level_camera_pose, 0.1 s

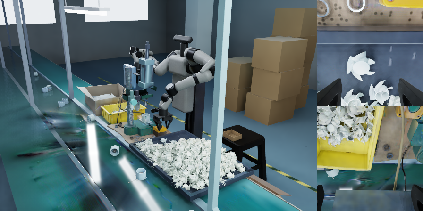R -178 530 1983, -22 96 -19, 59 -2 -81, 89. L 27 726 1580, 0 100 0, 83 0 55, 57. Camera 823, 0 34 94, 100 0 0
R456633746478596481559498419089 L507681645500600500583500555057

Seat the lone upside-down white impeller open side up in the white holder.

L507683643500600500583500555056
